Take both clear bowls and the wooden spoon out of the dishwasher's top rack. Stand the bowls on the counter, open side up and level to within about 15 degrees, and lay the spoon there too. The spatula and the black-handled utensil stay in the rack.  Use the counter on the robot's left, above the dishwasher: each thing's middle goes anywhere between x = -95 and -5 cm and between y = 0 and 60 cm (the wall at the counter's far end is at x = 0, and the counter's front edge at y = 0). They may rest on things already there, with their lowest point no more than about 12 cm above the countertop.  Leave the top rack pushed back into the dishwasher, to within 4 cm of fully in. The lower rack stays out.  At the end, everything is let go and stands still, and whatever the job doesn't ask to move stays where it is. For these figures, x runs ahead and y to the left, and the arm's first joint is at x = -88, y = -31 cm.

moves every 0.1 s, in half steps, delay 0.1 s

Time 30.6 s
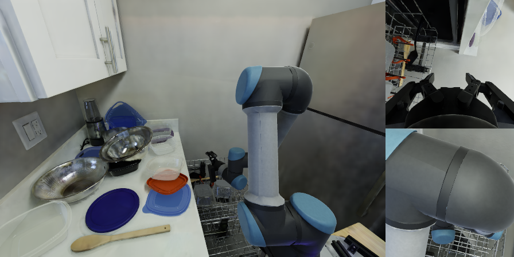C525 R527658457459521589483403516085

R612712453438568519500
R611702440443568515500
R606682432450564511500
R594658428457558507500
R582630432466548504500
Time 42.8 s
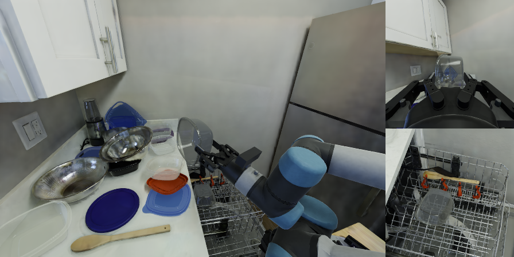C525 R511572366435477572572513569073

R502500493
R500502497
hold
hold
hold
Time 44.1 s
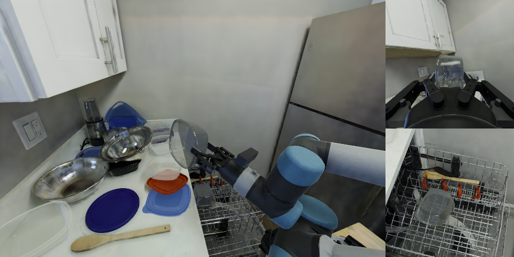C525 R501573362426481564559528576073

R347528438435440525490
R332540422426436523490
R319554406417432523490
R314570389410432518490
R312586372406432514490
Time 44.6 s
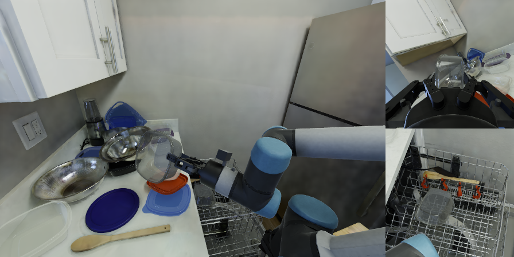C525 R479579352411491544531559574073

R317602356402432509490
R326616342401434502490
R339626333401438497490
R356634328404442491490
R376636326410448486490
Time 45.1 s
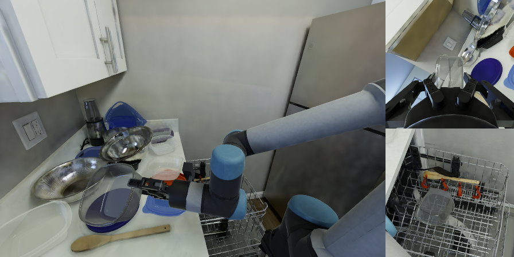C525 R453595330401503513508591541073

R396634332417454484490
R416626343426460482490
R434614362437466482490
R452594387450472484490
R468570415464480487490
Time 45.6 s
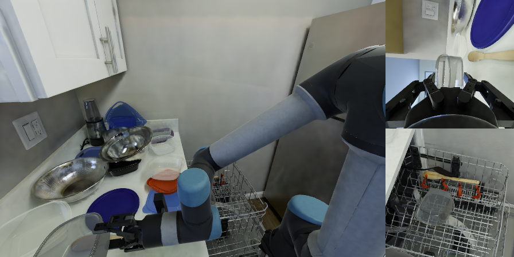C525 R440614307402512488512599505073

R479546446476486492490
R487526468487492495490
R492512486493496498490
R495506494
R497502497
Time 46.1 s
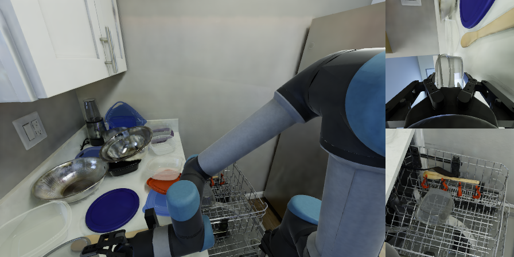C525 R437620300403514481515599495073

hold
hold
hold
hold
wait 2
R494510500505500485514
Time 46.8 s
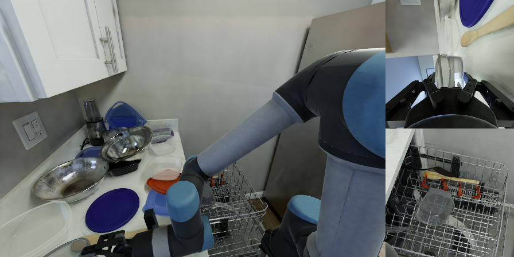C525 R437620300403514481515599495073

R487522498507500469512
R492530500510500455512
R499536499512500442512
R515532502510500447509
R530522505510500455500
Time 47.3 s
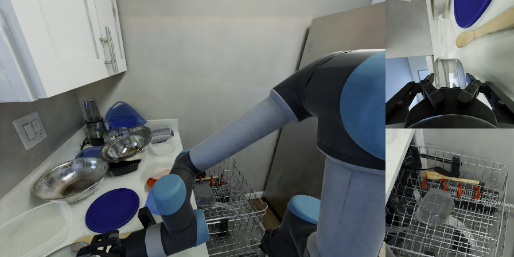C525 R436624300407533482533594499085

R539514507508500465500
R542500507505500476500
R544486509503500486500
R541476509502500493500
R539470510
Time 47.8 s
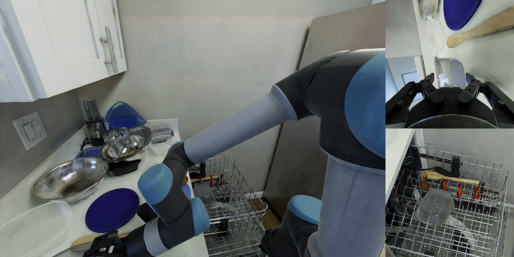C525 R441624300413546483547588502085

R536472510
R536470510
R536470510
R539468510
R539468510
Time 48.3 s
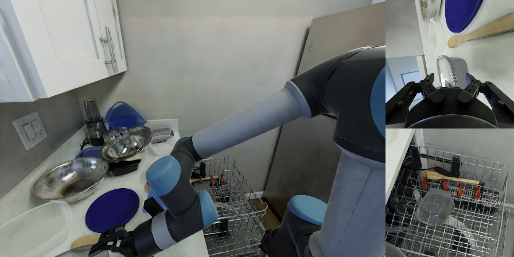C525 R446620301413547482547588502085

R538472508
R529480508
R521486505
R513492505
R508496503
